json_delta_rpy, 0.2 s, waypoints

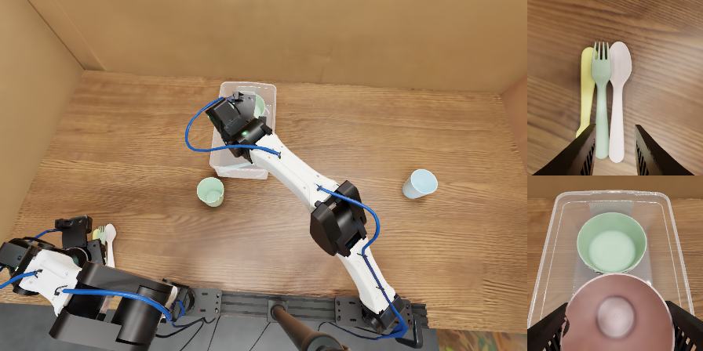R 483 122 150, 71 2 -70, 2 -100 -1, 75. L 107 484 84, 32 11 -94, 30 -95 -1, 31. Camera 29 50 862, 38 1 -92, 6 -100 1

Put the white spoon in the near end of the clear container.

{"right": {"position": {"x": 0.0, "y": 0.0, "z": -2.0}, "rotation": {"roll": 0.2, "pitch": -0.3, "yaw": -0.2}, "grip": 0.36}, "left": {"position": {"x": 0.1, "y": -2.0, "z": -2.0}, "rotation": {"roll": -0.6, "pitch": -0.1, "yaw": 0.0}, "grip": 0.31}}
